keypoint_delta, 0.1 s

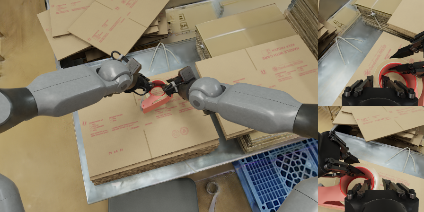R 24 843 449, -39 77 51, 80 0 61, 30. L -27 847 451, 39 83 40, 71 0 -70, 20. Camera 1096, 0 92 38, 100 0 0

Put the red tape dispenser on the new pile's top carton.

R498500500524500519476500482 L500500500486500515515500486
